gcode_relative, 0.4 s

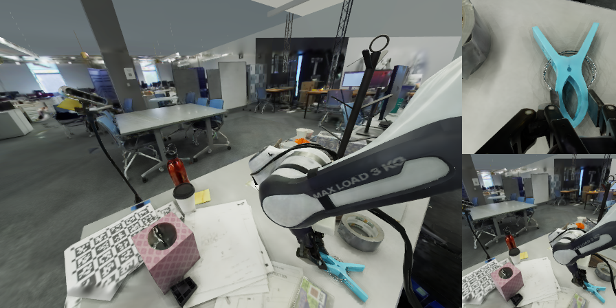R 550 90 22, -55 -17 -82, -26 97 -3, 33. Camera 519 410 479, 70 -55 -46, -64 -77 -6

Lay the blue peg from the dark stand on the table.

G91 G1 X-0.1 Y0.1 Z0.4 A-0.2 B0.2 C0.1 S0.0
